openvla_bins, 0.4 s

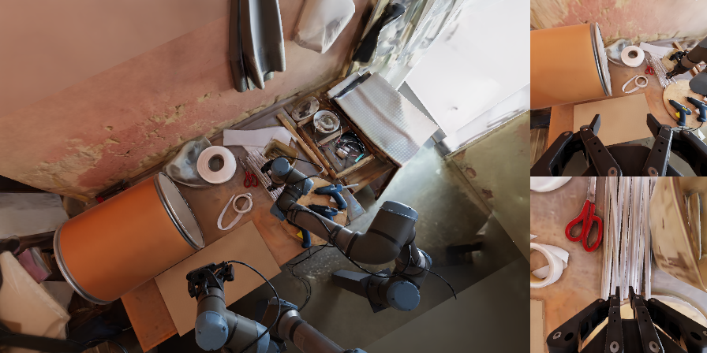R 65 52 1390, 0 29 96, 77 -61 19, 20. L -185 319 906, -19 -17 97, 93 -35 12, 87. Camera 1400, 0 -29 -96

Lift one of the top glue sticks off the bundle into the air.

137 125 143 128 128 130 56 128 128 128 128 128 128 254
